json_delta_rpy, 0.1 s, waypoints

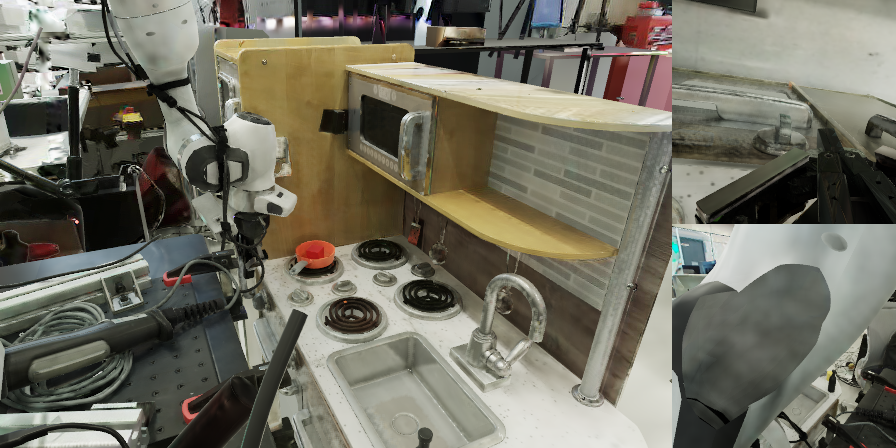R 412 398 12, -9 11 -99, -22 97 13, 0. Camera 295 -485 534, 31 85 -42, 94 -34 0

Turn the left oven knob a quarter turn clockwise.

{"arm": {"position": {"x": -1.3, "y": 0.7, "z": -8.1}, "rotation": {"roll": 0.2, "pitch": -0.1, "yaw": 0.7}}}
